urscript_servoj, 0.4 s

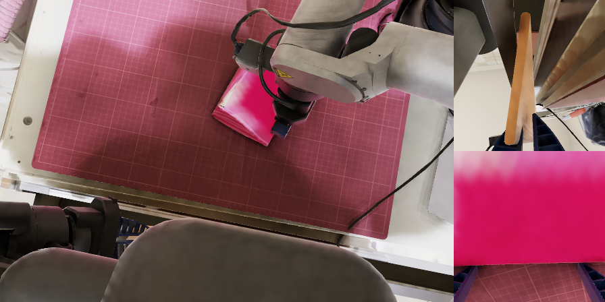R joints -96 -42 97 -94 88 -70 91, 356 -106 15, -2 -8 -100, 95 -31 1, 95. L joints 16 88 -46 -148 53 14 -45, 92 88 34, 13 -75 -65, 99 6 12, 9. Camera 141 5 840, 14 -1 -99, 19 -98 4
servoj([-1.6771, -0.7389, 1.6895, -1.6441, 1.5290, -1.2186, 1.5832]) # right
rq_move(17) # right
servoj([0.2867, 1.5278, -0.8067, -2.5905, 0.9241, 0.2467, -0.7768]) # left
rq_move(234) # left

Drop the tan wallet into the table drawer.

rq_move(15) # right
servoj([-0.2731, 1.3606, -0.9249, -2.5035, 1.3955, 0.6275, -0.8971]) # left
rq_move(255) # left
